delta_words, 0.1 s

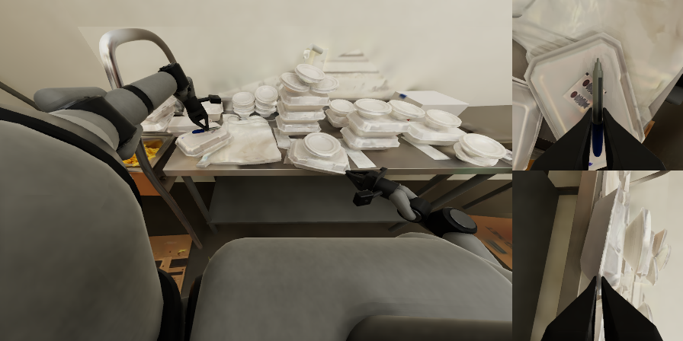R 338 384 357, -55 24 80, -14 -97 19, 6. L -222 322 577, 23 97 11, 43 0 -90, 13. Base. Camera 432, 0 72 70, 100 0 0

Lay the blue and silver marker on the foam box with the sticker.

R down 7 near 2 tipaway 1 tipleft 1 open 40 L left 19 down 1 away 4 ccw 2 close 5 B500500500
